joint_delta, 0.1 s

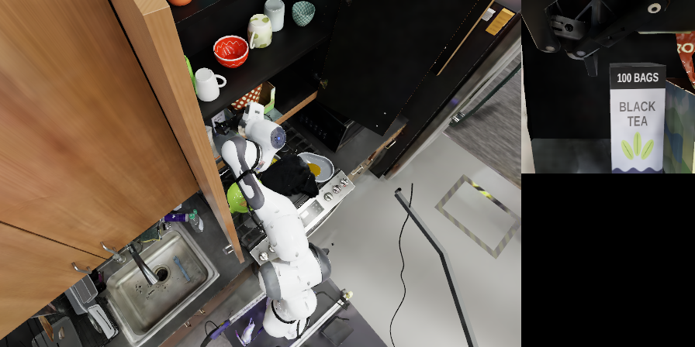R joints 25 -5 -45 -100 38 146 -50, 685 -225 864, 86 8 -51, 8 -100 -2, 89. Camera 30 103 1817, 34 -27 -90, -62 -79 0

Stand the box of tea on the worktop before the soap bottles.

R519555489502664577375500
